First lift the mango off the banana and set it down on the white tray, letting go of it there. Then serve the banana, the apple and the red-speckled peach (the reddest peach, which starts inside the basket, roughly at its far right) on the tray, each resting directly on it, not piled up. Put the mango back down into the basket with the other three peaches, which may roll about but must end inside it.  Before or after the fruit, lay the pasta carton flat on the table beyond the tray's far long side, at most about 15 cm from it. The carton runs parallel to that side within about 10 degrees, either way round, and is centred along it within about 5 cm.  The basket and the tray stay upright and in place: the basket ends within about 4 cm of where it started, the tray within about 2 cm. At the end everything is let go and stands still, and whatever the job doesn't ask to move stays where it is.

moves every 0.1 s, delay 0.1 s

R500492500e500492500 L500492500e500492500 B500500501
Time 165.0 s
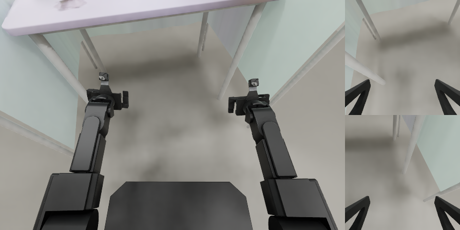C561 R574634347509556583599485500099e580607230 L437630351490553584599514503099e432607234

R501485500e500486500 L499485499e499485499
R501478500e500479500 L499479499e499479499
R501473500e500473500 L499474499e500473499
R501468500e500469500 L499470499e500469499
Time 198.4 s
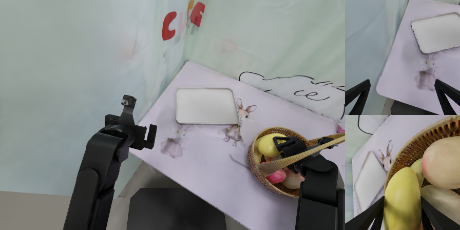C560 R598632299494570572555562444051e570599194 L474607308517571569597500475099e441602206

R508483484
R509489492
R505493497
R505494497
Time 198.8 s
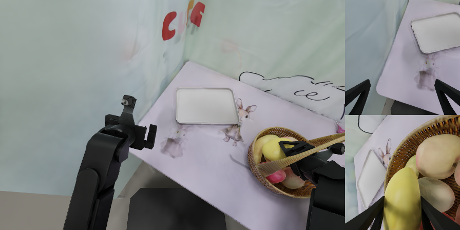C560 R599629296492570571553563444051e571597191 L474607308517571569597500475099e441602206

R505494497
R504495497
R502497497
R501498499
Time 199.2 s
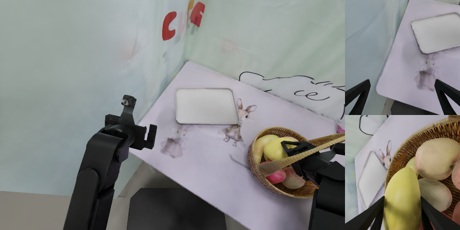C560 R600628295493569572553563444051e571597190 L474607308517571569597500475099e441602206

hold
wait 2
R502490489497500501490
R505482478494499503490
R507473468492498502490
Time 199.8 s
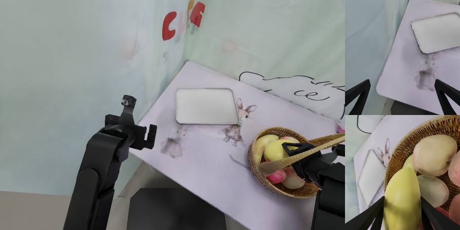C560 R600626292491572569551563441051e572596188 L474607308517571569597500475099e441602206

R507471463489497501490
R496478459486494498490
R488486457484492495490
R472498459485490494490e517472468
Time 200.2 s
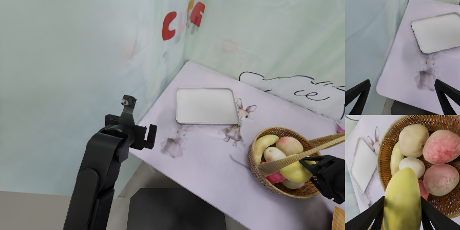C560 R601618273487585551555549432051e579588178 L474607308517571569597500475099e441602206

R459505465488488493490e510473470
R450510471492487493490
R447511479498489494490
R443514487503491496490
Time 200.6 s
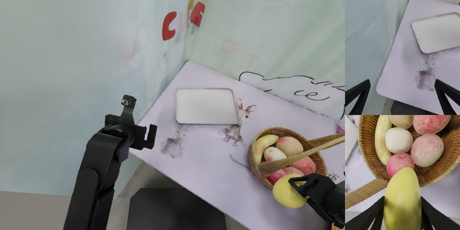C560 R589620263492592540568534435051e581581168 L474607308517571569597500475099e441602206

R442516491505491498490
R445514500508491499490
R448514506510491499490
R451513513512492501490
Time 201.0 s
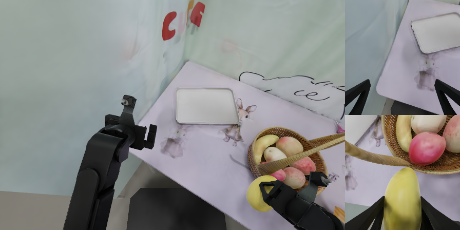C560 R568624263493584553580537452051e569578162 L474607308517571569597500475099e441602206

R453515517513492503490e496504504
R459514526514493504490e504511513
R461514532513493507490
R469512543514496507490
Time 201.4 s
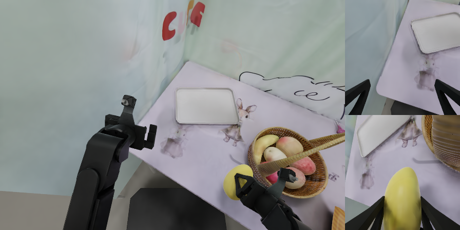C560 R553627272485571569581549468051e567581165 L474607308517571569597500475099e441602206

R472510549515497508490
R474513552513499511490e504530541
R478516554512500512490e504530547
R480515560511500511490
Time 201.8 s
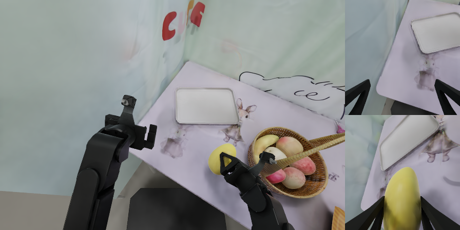C560 R544629293476550583573566481051e567591178 L474607308517571569597500475099e441602206

R485517562509502512490
R485515565507503513490
R487517565505504513490
R488515567504506513490e493518565
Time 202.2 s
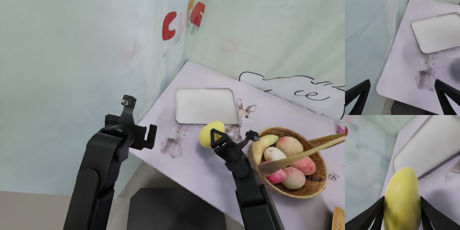C560 R540632318472534590559580489051e567601200 L474607308517571569597500475099e441602206

R490517567502506512490e495514567
R487516567500504511490
R485516567499505511490
R484514561498507510490
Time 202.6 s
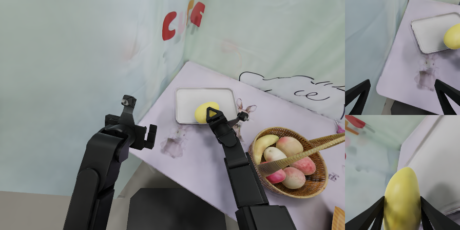C560 R539636344476526593545589487050e564605224 L474607308517571569597500475099e441602206

R486516554496507509490
R489515540495506508490e494494547
R490514531495505506490e499493540
R487511522497501503490
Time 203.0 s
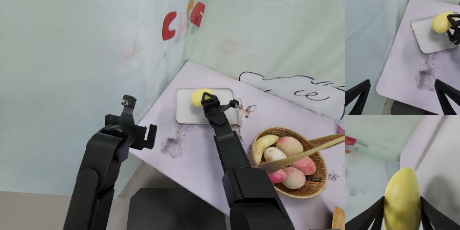C560 R537639360483527595533592480050e560604241 L474607308517571569597500475099e441602206

R489510519497501503490
R491508515497502502490
R491505514498502502490
R490504511499502503490
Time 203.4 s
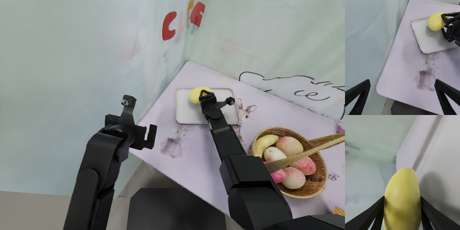C560 R537644366486530594530592475050e560603250 L474607308517571569597500475099e441602206

R489504510499502503490e500494517
R490505508498502503490e501494515
R487505507498499500490
R494505506499501501490
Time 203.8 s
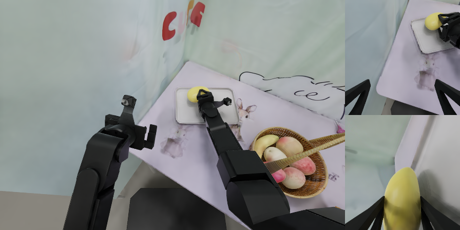C560 R535646368489531595524593472050e559602253 L474607308517571569597500475099e441602206

R494506505499502501490
R493504504
R493500504
R493496505500499501514
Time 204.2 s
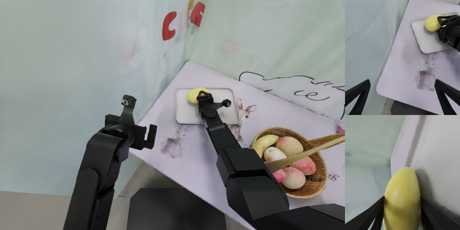C560 R536649368492532594524592470050e559601255 L474607308517571569597500475099e441602206

R492495505500499501512
R493495505500499501509
R493497503e501497505
R493497502
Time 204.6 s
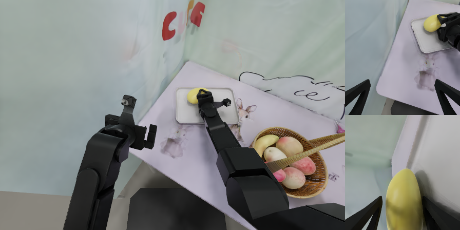C560 R536648369492532594523593471060e559601256 L474607308517571569597500475099e441602206

R494497502
R499498502
hold
hold
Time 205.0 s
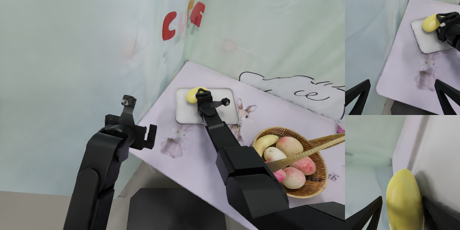C560 R534648370491532594522593471060e559601256 L474607308517571569597500475099e441602206

hold
hold
hold
hold
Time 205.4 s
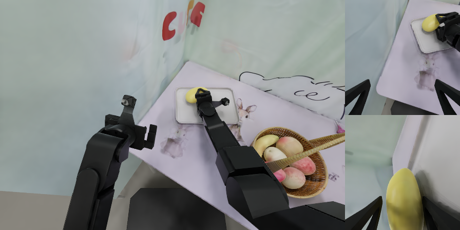C560 R534648369490532594523593471060e559601256 L474607308517571569597500475099e441602206

hold
R500498497
R500497494
R501496492501499499500
R501496489
R502498485499499499500
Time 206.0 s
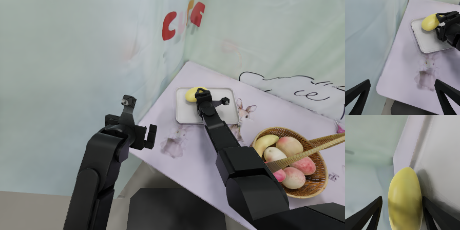C560 R533646369490532594523593471060e559601255 L474607308517571569597500475099e441602206

R504497484e512504484
R505493484501499497500e515503482
R506491483501498496500
R506490478500498497500
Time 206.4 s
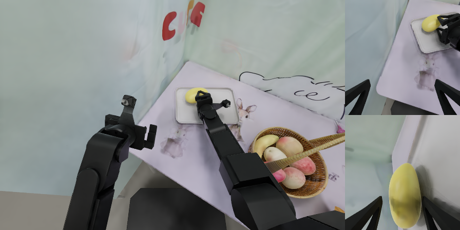C560 R534646364489534593525592470060e562602250 L474607308517571569597500475099e441602206

R503489474500497497500
R506486471500497496500
R507484469500497495500
R508481458499496494500
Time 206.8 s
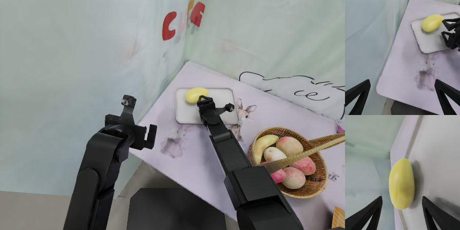C560 R535643353487538592532589468060e566604237 L474607308517571569597500475099e441602206

R508480449498495493500
R509478438497496491500
R509478434495496490500
R506475433495496491509
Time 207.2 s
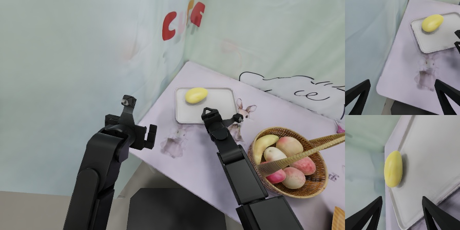C560 R539639331487548587545581462060e572604219 L474607308517571569597500475099e441602206

R507476434495496491509
R507479434493497492512
R508483433492498491508
R508484436491499492512
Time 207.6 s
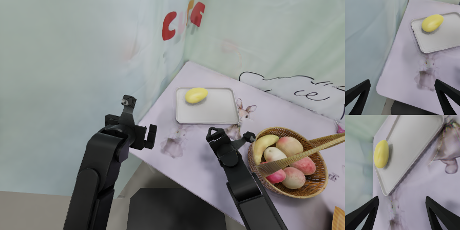C560 R543635305493560580557568454075e577599199 L474607308517571569597500475099e441602206

R509487436489500493508
R513488443490501494510
R514491447490501495507
R521495451488502496505e508478467
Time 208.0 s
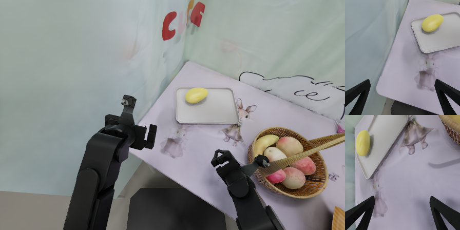C560 R547634284500572569562555443085e581593186 L474607308517571569597500475099e441602206

R525497454487503497500e509478471
R537498458486505497500
R546499463485504497500
R555497469485505500500
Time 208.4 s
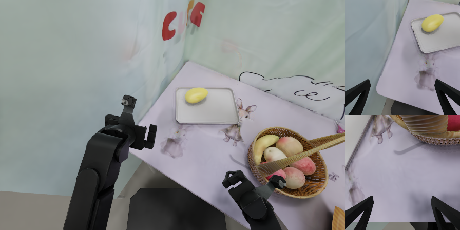C560 R559636264505587549561536430088e588584177 L474607308517571569597500475099e441602206

R557496471484505503500
R565489481486505504500
R566483491488504507500e543469500
R564477511492504508500
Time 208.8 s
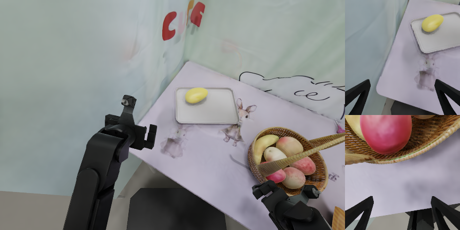C560 R579635255495596527554525419088e603576178 L474607308517571569597500475099e441602206

R558477523493505511500
R544484538496504510500
R535491547498505509500
R513504537497504510500
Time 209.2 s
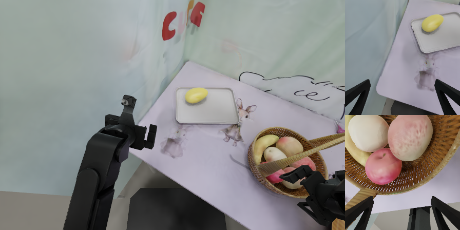C560 R593629264480596519547526416088e615571186 L474607308517571569597500475099e441602206

R508513527497504506500
R502511511497502504500
R501505502
R500501497e497501498
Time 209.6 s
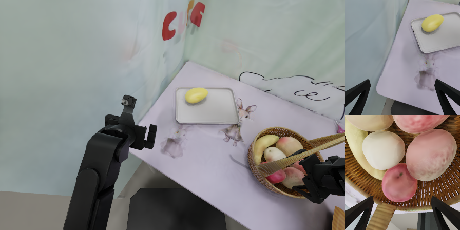C560 R595632274473595517541528413088e618575196 L474607308517571569597500475099e441602206

R499500498e497501498
R502500499
hold
hold
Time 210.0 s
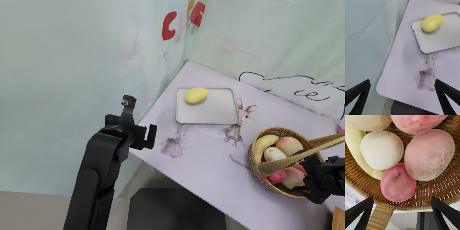C560 R595632273473595516541527413088e618576196 L474607308517571569597500475099e441602206

hold
R496508502499502504500
R494517506497503507500
R492522509495503506500
R491521513495502504500
R489519509496500503500
